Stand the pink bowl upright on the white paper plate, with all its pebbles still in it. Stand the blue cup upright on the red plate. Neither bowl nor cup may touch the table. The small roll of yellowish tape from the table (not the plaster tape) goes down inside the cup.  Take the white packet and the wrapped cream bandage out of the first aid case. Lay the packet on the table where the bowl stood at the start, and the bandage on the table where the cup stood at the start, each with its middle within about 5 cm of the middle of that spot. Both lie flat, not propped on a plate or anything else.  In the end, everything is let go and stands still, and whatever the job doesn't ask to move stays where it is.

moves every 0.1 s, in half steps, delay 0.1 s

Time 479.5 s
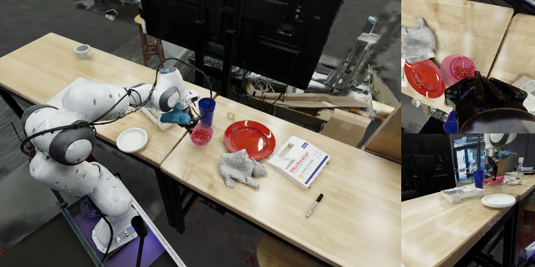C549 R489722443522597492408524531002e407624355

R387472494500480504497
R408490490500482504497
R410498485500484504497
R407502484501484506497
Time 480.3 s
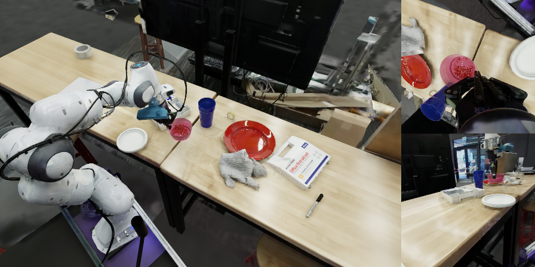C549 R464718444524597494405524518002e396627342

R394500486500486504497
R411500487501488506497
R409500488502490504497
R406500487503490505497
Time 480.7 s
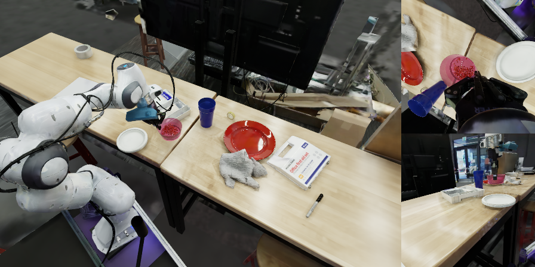C549 R452718443524597495404524512002e393629337

R395500488500488504497
R412500486500490504497
R411498487500490504497
R408500486501490506497
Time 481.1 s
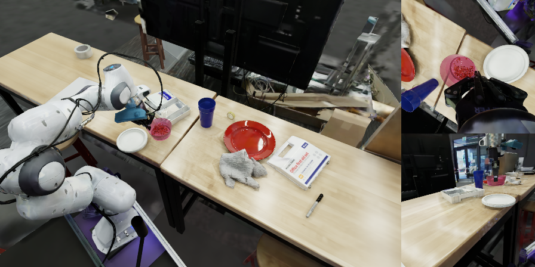C549 R439718443524597497403524506002e392631331

R397500487501488506497
R413500488500490504497
R412500486502490504497
R410500485500490504497
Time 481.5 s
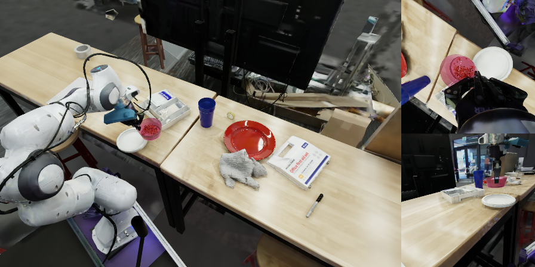C549 R427719443524597498403524501002e392633327

R405500485500488504497
R415500487500490504497
R428508487500492504497
R442514487500494504497
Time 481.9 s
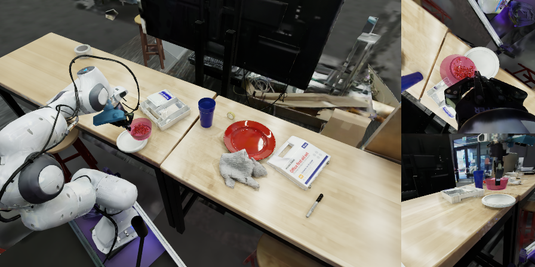C549 R416719443525597500403524496002e392634324

R452518488498496505497
R459518489501496506497
R463516494501496506497
R467514496501496506497
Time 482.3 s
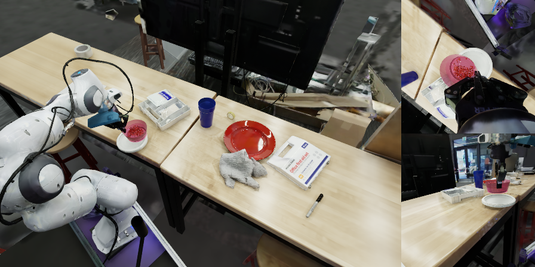C549 R410722441525597499403525494002e392635324

R468514498503496505497
R469514500503496505497
R469514500503496505497
R470512499501498506497
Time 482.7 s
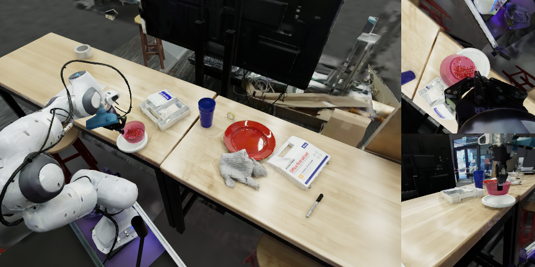C549 R408724441525597500403525492002e392635323

R476508501501498506497
R480506501501498506497
R483504502502498508497
R483504502502498508497
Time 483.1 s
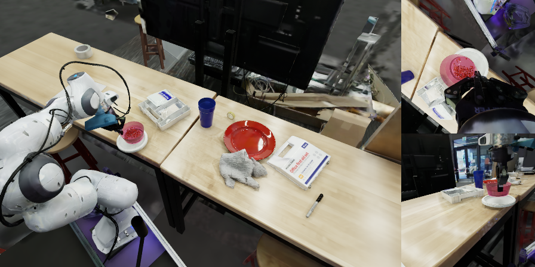C549 R407724441525597500404525492002e392635323

R483504502502498508497
R485502501
R491502500
hold
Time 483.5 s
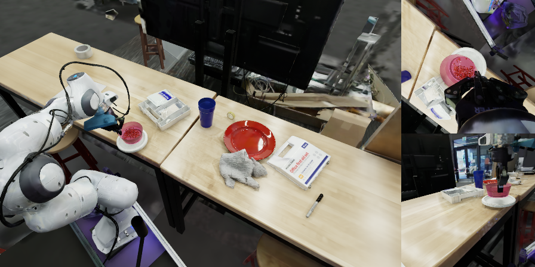C549 R405725441523597501403523492002e393635323

hold
hold
hold
hold
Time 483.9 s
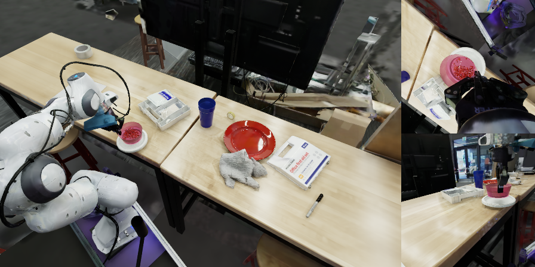C549 R405725441522598501403522492002e393635323

hold
R498510501
R498520501
R496526502
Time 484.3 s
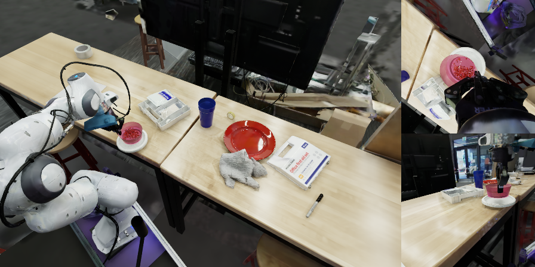C549 R405725441521598501403521491002e393635323

R496522502
R496520500
R494520501
R494520501
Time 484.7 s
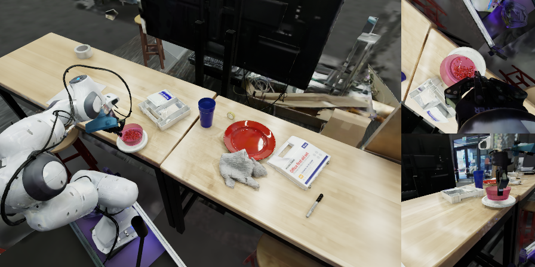C549 R404728441521598501403521491002e394634324

R494522501
R494522501
R494516501
R496510500
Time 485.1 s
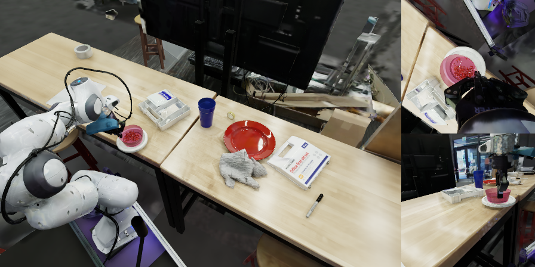C549 R404731441521598501403521490002e394634325

R496506502
R496504502
R496504502
R496504500
R498504501
hold
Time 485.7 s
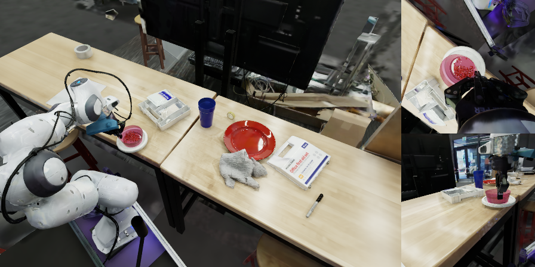C549 R404732441521598501403521490002e394633325

hold
hold
hold
hold
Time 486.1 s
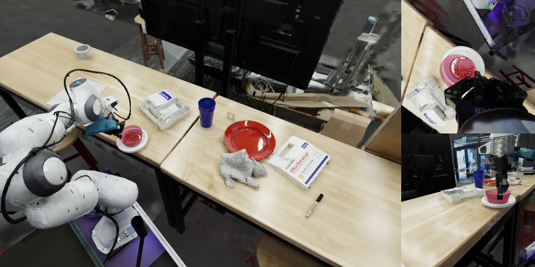C549 R403732441522598501403522491002e393633325

hold
R502500499499502498536
R502500499499500498536
R502500499499500498534
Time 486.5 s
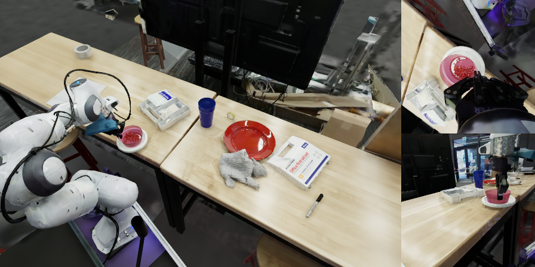C549 R403732441522598501403522491009e393633325

R500496500500500500524
R500494500500500500515
R500494500500500500505
R500494500
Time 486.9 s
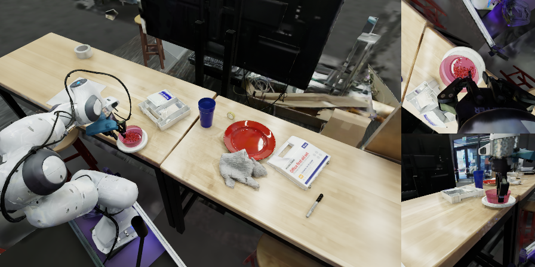C549 R404733441522598500403522492038e393633326

R500494500
R500494500
R500496500
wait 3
R492460497
R483420497
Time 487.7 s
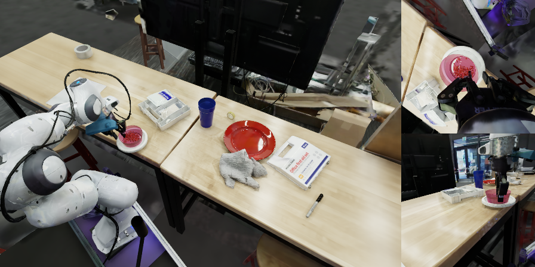C549 R403732441522598500403522492038e393633326

R488404517504494494500
R498404537506486490500
R520438557509476482500
R537468573507470479500
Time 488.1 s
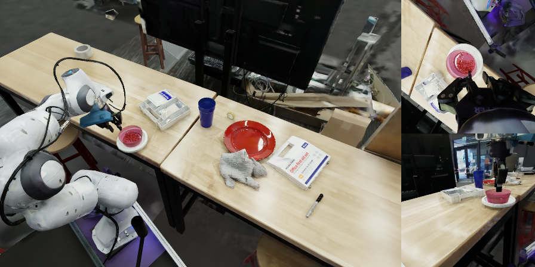C549 R402720444524597503404525490038e393634324

R542492575506470477500
R542504589506468477500
R539508597506466477500
R535508597506466477500
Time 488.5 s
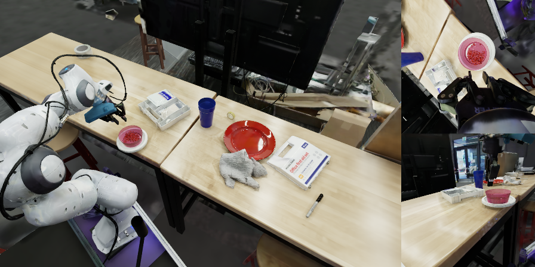C549 R408716454535593511409536480038e392633328

R534506599506466477500
R535506601506464477500
R532506596507466479500
R531506598507464479500
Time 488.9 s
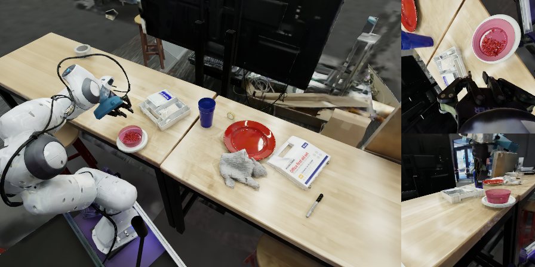C549 R415715467544587521418548470038e391630337

R531506598506464477500
R528506596505466479500
R529508597505464479500
R525508595505466479500
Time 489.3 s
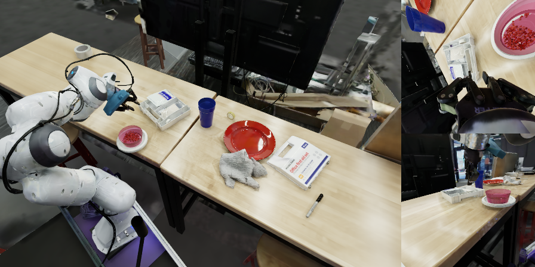C549 R421715479551580531429559462038e391628345

R522510588504468482500
R511510571504474487500
R505516560503480492500
R503520550504484496500
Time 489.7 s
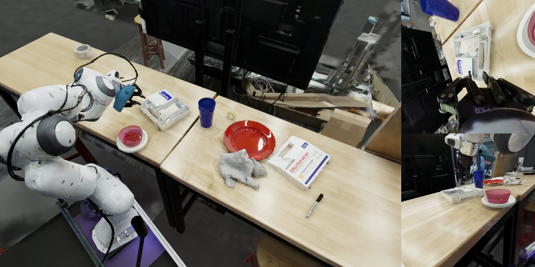C549 R427714490554574539441567455038e392627353

R499522543504486498500
R499524538504488498500
R495522534502490499500
R493522530503490501500
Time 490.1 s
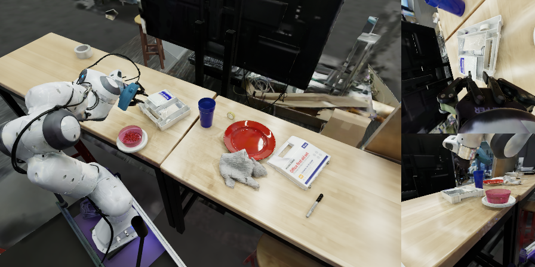C549 R430716494555572542445569454038e394626358

R490520530503490501500
R492520529503490501500
R491520527503490501500
R487518522504492503500
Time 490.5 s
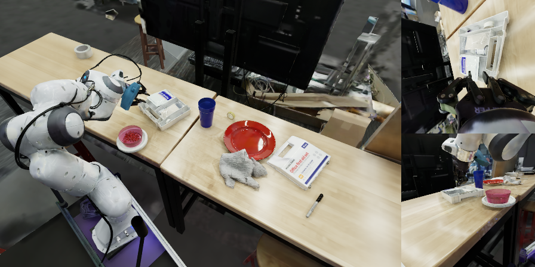C549 R431717497556571544447571453038e396626361

R485516519502492504500
R482514513502494504500
R481512512502494504500
R481512512502494504500
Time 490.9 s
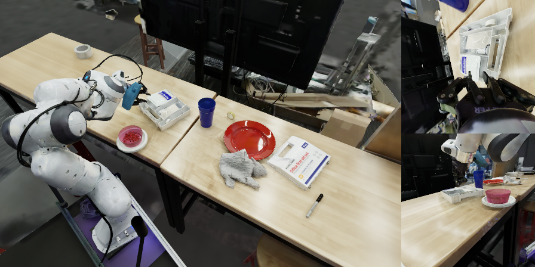C549 R432718498555571544447571453038e396626363

R483512511502494504500
R487510509502494504500
R492508506
R495504503
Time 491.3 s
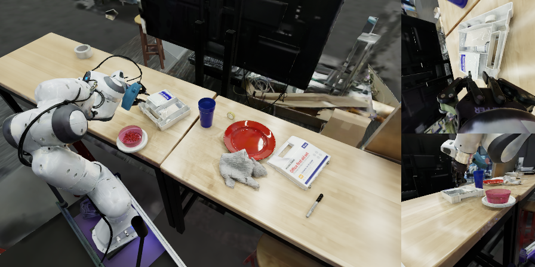C549 R430719499553571546448570452038e397626363

hold
hold
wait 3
R513514509
R527530518
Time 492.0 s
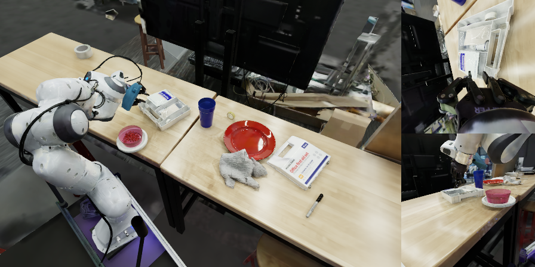C549 R430719499553571547448570452038e398626364

R525530519
R526536525
R523536529
R520534530
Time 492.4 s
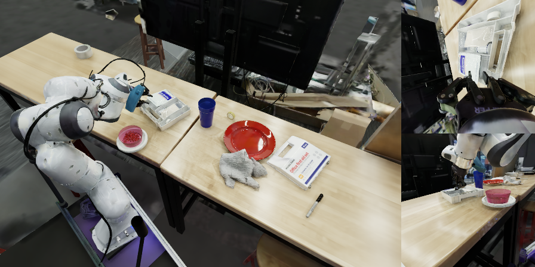C549 R434723501554570547449571452038e401625368

R513526525
R511522521
R510518520498502501500
R511516517
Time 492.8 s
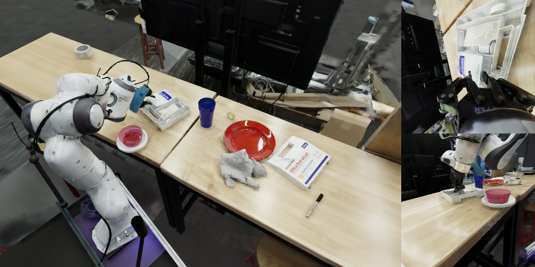C549 R436727504553571547448571452038e406625373

R512518514
R513516513
R515516513
R515516513
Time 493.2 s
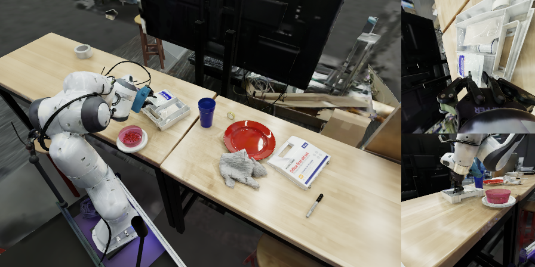C549 R438729506552571547448571452038e410626376

R512512510
R508508507
R504504504
R504502503
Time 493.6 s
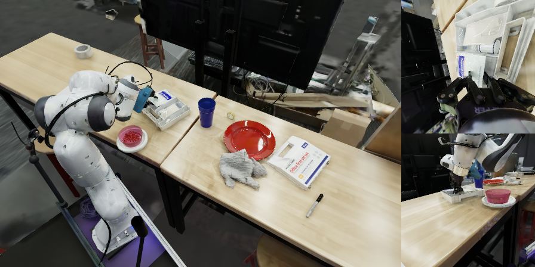C549 R439731507552571547447570452038e412626378

hold
hold
hold
hold
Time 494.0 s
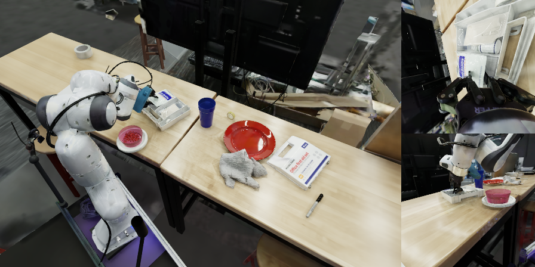C549 R439731507553571546448570452038e413626378

hold
hold
hold
R499500498500500500461
R499500498500500500461
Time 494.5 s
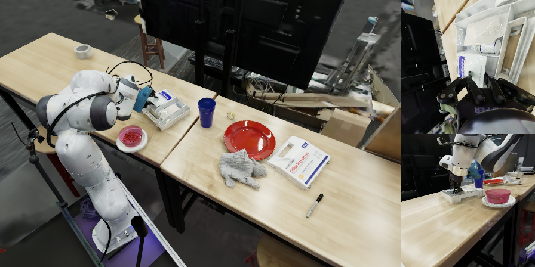C549 R439731507553571546448570452037e413626378

R499500498500500500464
R498502496500500500472
R496512491498500501477
R495518489496500502480
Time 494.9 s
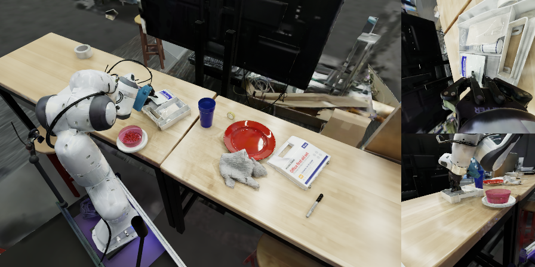C549 R440728509554570547448572454019e413626378

R494522487495498503482
R494522487495498503482
R494522487496498504483
R494522487496498504490
R494522487496498504490
R494522487496498504490
R494522487496498504490
R501492493501498497490
R505462497507498492490
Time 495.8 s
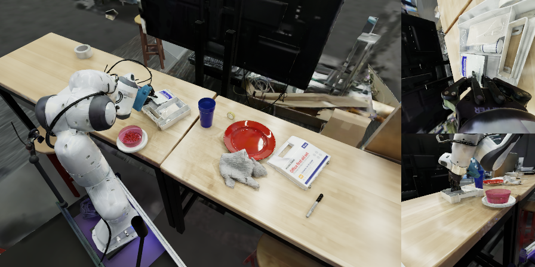C549 R440728509555569547448572454016e412626378

R509428500509498487490
R511402504513498485484
R507374501510498488488
R500356496504498494493
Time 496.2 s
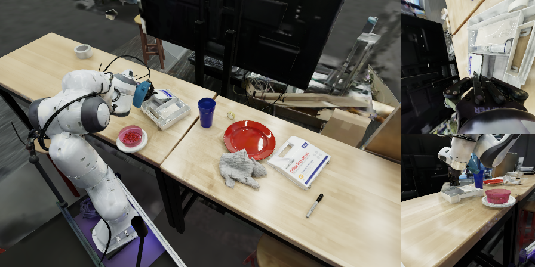C549 R442719510559564550452577458004e408626375

R496384493
R500410496503496496500
R502444495504496496500
R504468496
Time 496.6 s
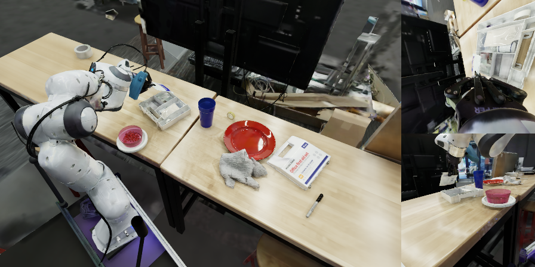C549 R441706510559563550453578458001e402625369

R504478496
R504480496
R502480495
R499484494
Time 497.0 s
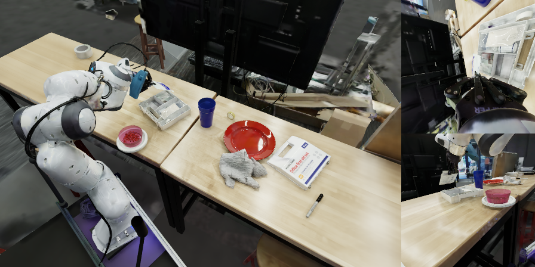C549 R442704510559563551454578458001e401625368

R497490495
R498496496
hold
hold
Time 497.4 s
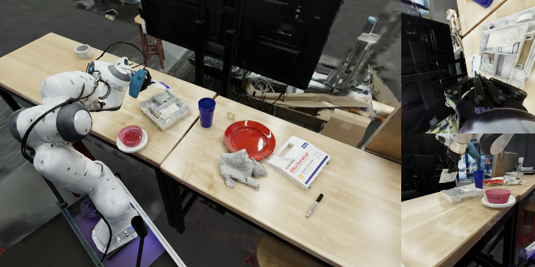C549 R441702509559561552455579459001e399625366

R501504502
R502504504
R500502504
R500502504
R500502504
R500502504
R500502504
R503502474498506501499
R505502444498514501499
R509500415500520500499
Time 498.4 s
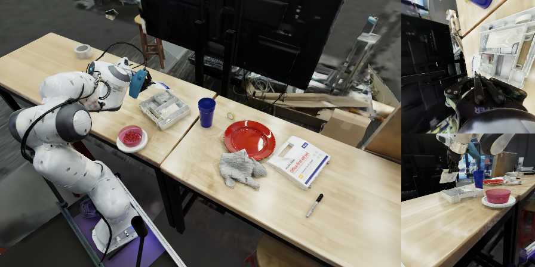C549 R442703508559562551453578459001e399625365

R509492419500516496498
R512486407499518494499
R513484397498522492498
R516486385498524492498
